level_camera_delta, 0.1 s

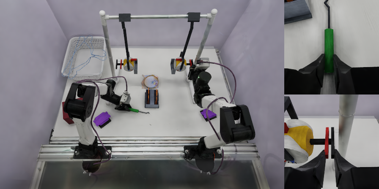R 298 766 623, 0 6 100, 100 -2 0, 17. L -76 937 435, 85 48 -21, -25 0 -97, 17. Camera 956, 0 87 50, 100 0 0

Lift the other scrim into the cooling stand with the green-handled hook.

R500500500500500500483 L499501501500500501527
